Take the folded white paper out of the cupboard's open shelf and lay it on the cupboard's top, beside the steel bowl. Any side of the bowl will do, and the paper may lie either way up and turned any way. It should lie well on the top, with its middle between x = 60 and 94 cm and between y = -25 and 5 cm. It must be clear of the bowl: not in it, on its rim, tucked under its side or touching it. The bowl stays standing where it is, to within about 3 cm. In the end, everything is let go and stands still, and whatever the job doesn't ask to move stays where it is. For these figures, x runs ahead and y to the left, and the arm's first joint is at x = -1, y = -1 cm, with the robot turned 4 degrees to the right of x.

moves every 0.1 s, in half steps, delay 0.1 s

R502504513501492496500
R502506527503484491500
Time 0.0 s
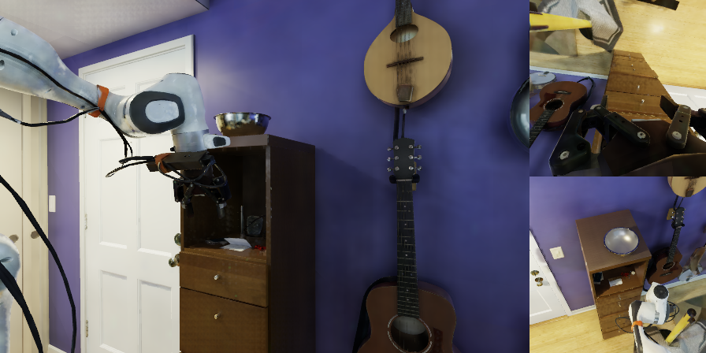C500 R458527442513597521408504539086e354457355

R504512548505470483491
R505516566507460476491
R507520576508454472489
R508522578507452470495
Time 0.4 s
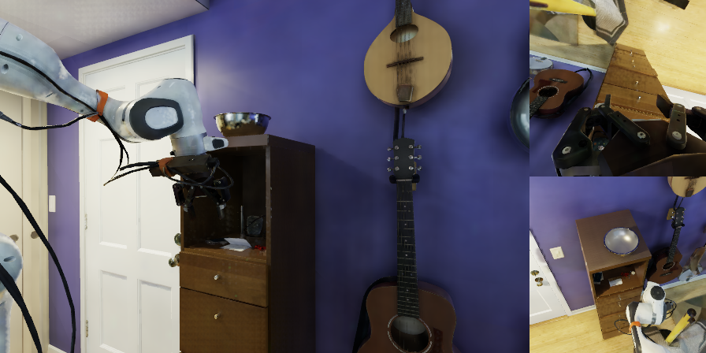C500 R458528449517595526404510526077e355457355

R513524576507452470490
R514522575505452469495
R515522573505452466489
R514522575505452466494
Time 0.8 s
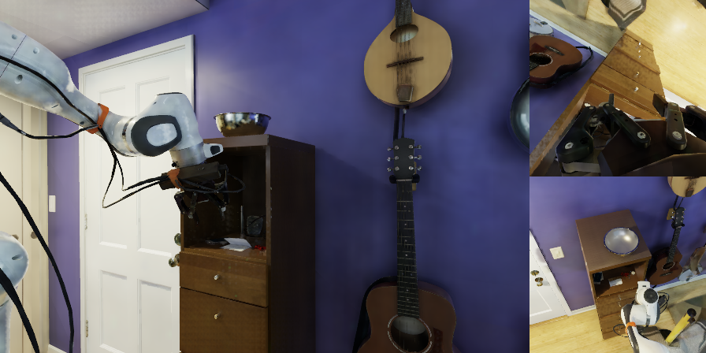C500 R458531461523591534403523503066e359456356

R513522576504452465491
R513520576504452465495
R514520578502452463490
R514520578504454462495
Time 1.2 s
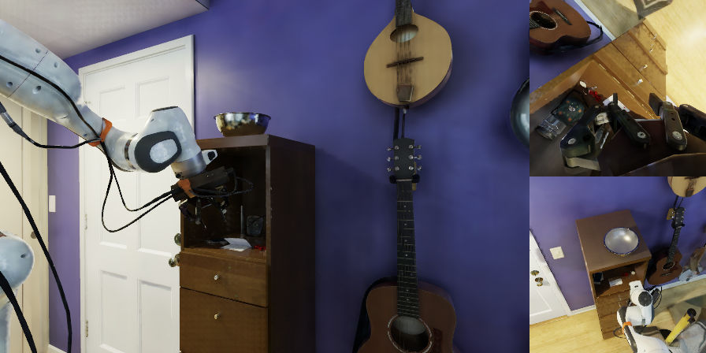C500 R459534472528586543410539482055e364455359

R514520578502456460490
R514520578501456459494
R514520578501456459491
R516520579499458458495
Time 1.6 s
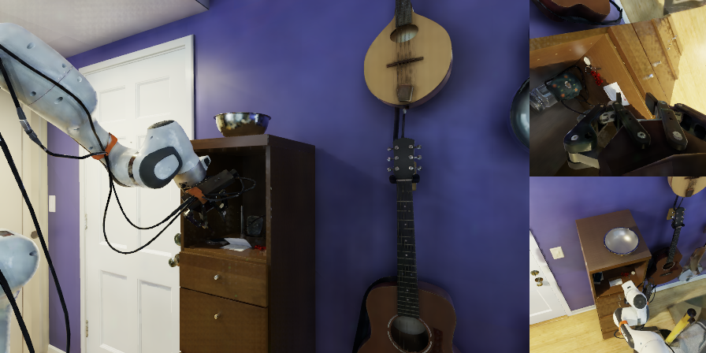C500 R460537484533580551424554464044e370454365

R514514555499470469500
R514514552499472469494
R514508549501474470494
R514506549501474470500
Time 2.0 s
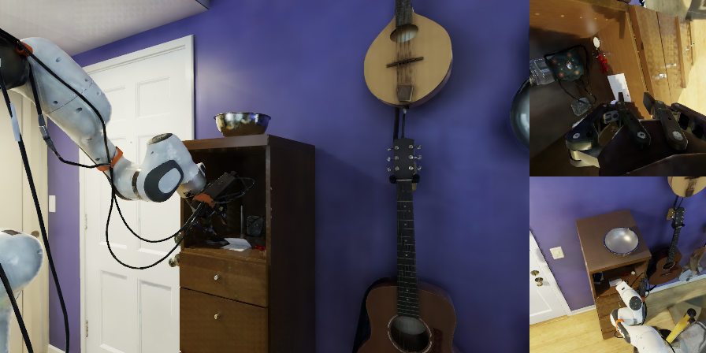C500 R460540493536574556440565453036e375453372

R512504537501482479500
R513502532500484480495
R515498531501486482495
R515494531501486482500
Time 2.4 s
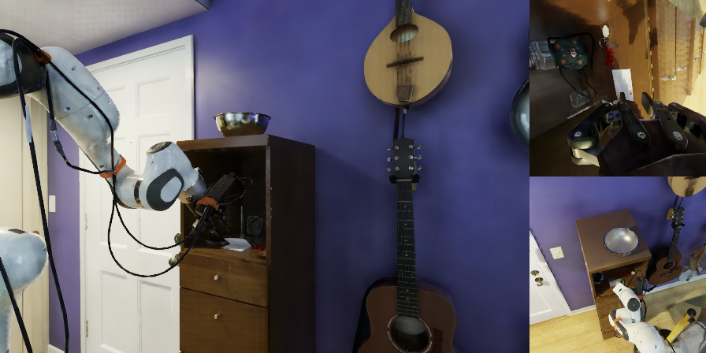C500 R460542498537571560452570447031e378452377

R515496531501486484500
R513496529501488484500
R515496528501488484500
R515496528501490484500
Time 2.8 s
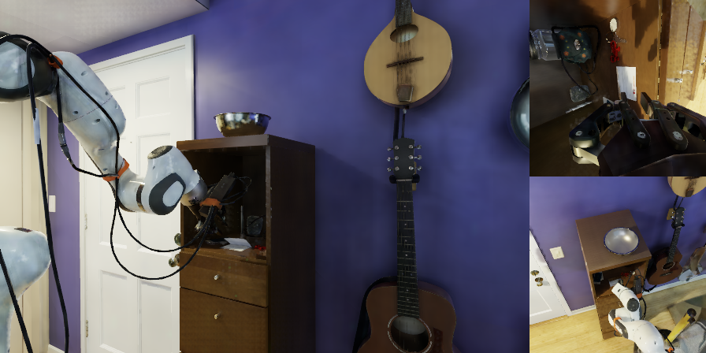C500 R461542501537569563459573445029e381453379

R513494524501492487500
R512492517501496490500
R512490511501498493500
R511490508501498493500
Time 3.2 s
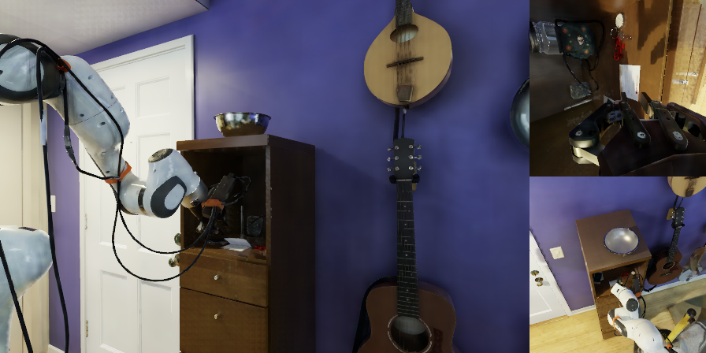C500 R461543503537567564464574443029e382453381

R511490508
R511490508
R509492506
R507496504
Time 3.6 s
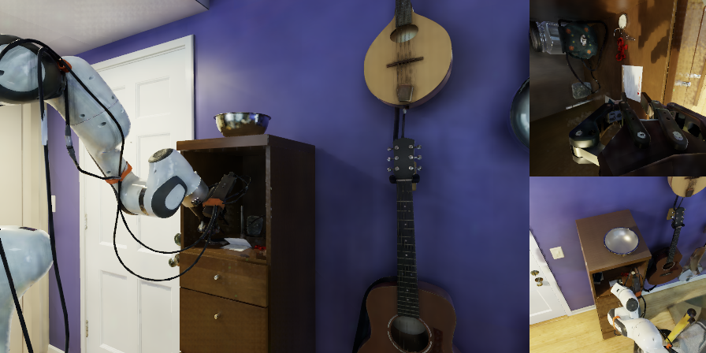C500 R462542504538566564465575444029e382453382

R503498503
hold
hold
hold
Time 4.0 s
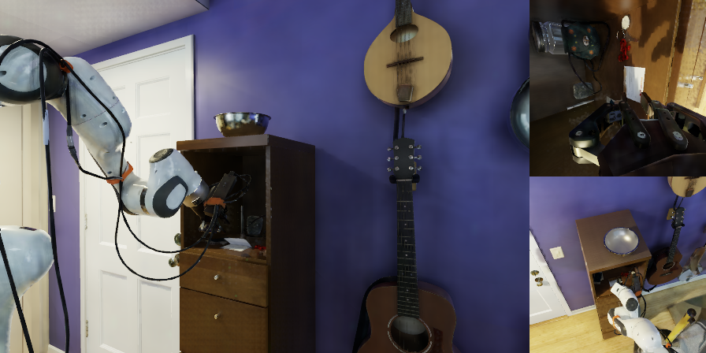C500 R462542504539566565467575443029e382453383

hold
hold
R507512515
R509514522
R513520535
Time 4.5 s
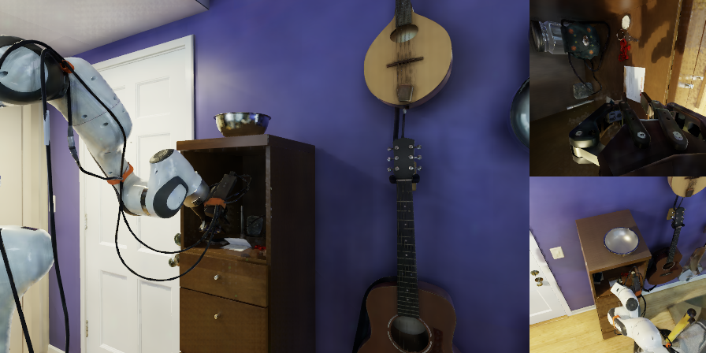C500 R463542505539566565466575444029e383453384

R513520538
R516522541500500500500
R516520538
R518520539
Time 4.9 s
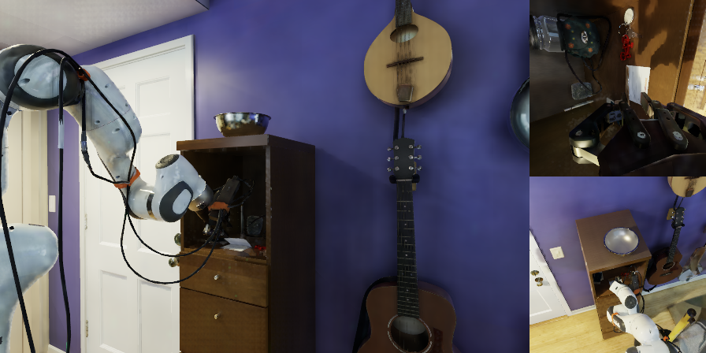C500 R465545510538566565467575443029e387454389

R516520535
R516526535
R512526525
R513536529
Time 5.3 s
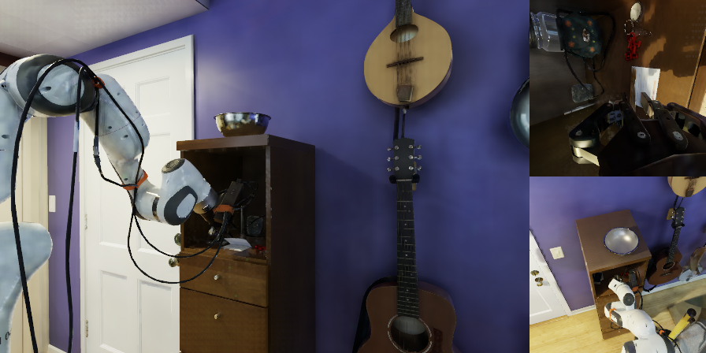C500 R468548515539565565468576444029e390456395

R513542532
R515548537
R509548534499498507500
R508546527499498507500
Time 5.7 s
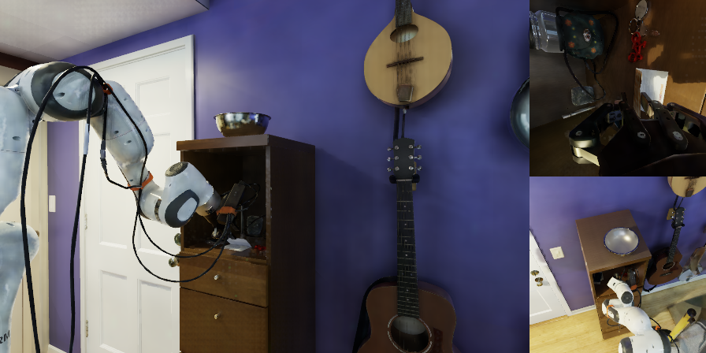C500 R470550519540565565468576443029e391457400

R506540517500498506471
R504534510500500506471
R502530507502500507474
R499528504502500507484
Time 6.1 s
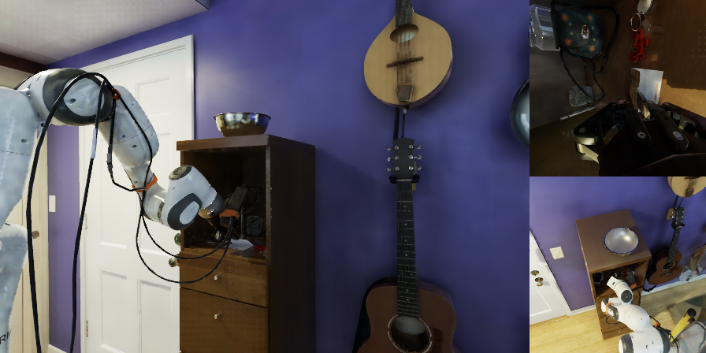C500 R471552521540565565469576443011e394459402

R497526506500500506493
R497524503500500506500
R496520504
R496514504
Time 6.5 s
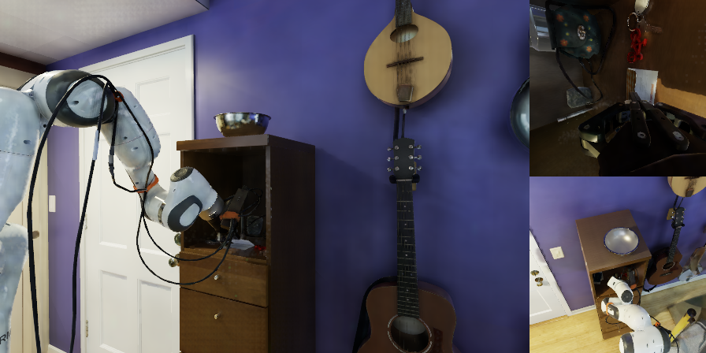C500 R471554521539565565468576443000e395459402

R499506504
R500502503
R501498499
hold
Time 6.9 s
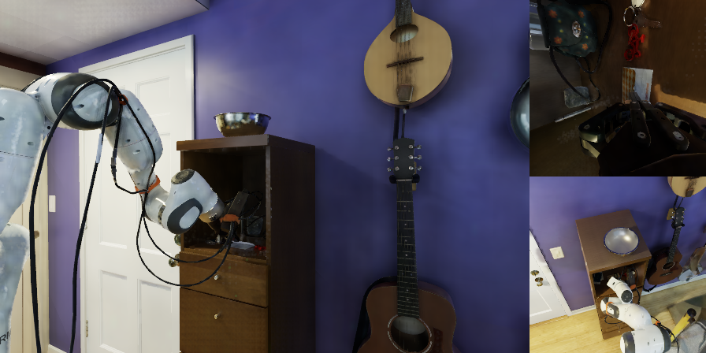C500 R471555522538566565467575443000e397460403

R500478497
R500460497
R493444482
R485444469
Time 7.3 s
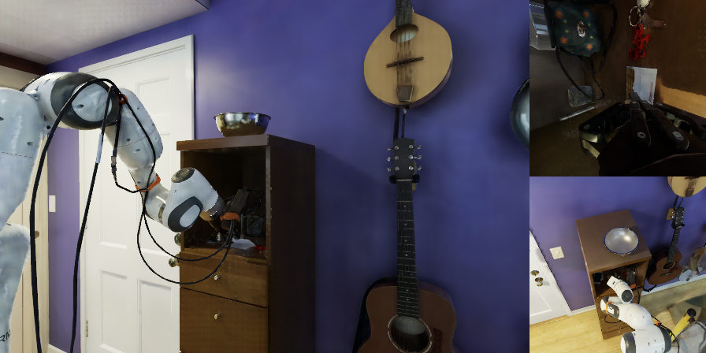C500 R471552523538564567467577445000e397460401

R481452456493502502500
R476468447490502502500
R475490448487502502500
R478512457484502502500
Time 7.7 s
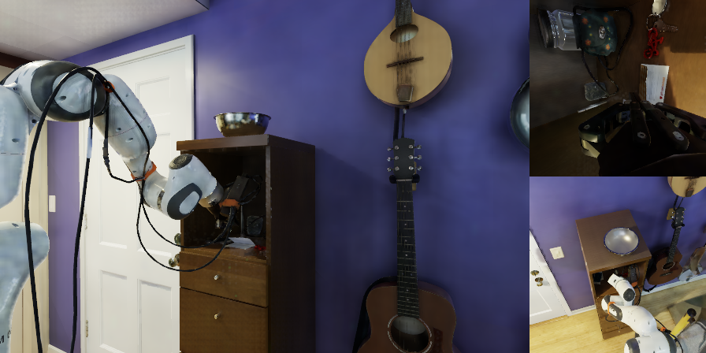C500 R470540521538561570468579448000e394457394

R482528466484502502500
R484536476486502503500
R486538480486502503500
R487536482487502504500
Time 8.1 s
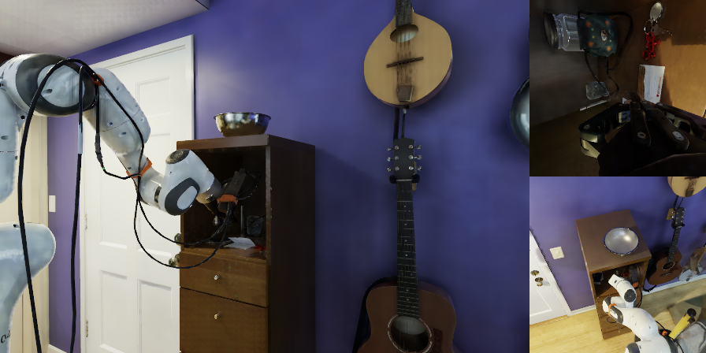C500 R469538518538562569468579447000e391456391

R488534483489502503500
R493528485490504502500
R496518490493504502500
R500508494
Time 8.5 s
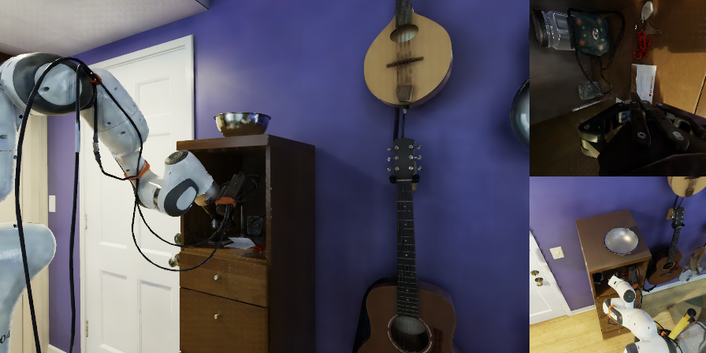C500 R468542517537565566467576444000e389455392

hold
R504498501
R503498503
R500498503
